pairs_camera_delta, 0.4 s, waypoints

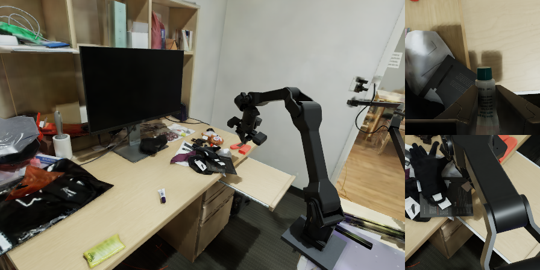R 197 31 1040, -1 71 70, 69 51 -51, 11. Camera 591, 11 -91 -41

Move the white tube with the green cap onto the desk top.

position x=-18 y=-22 z=-18 rotation rx=+0.3 ry=-2.3 rz=-1.0 grip=-11
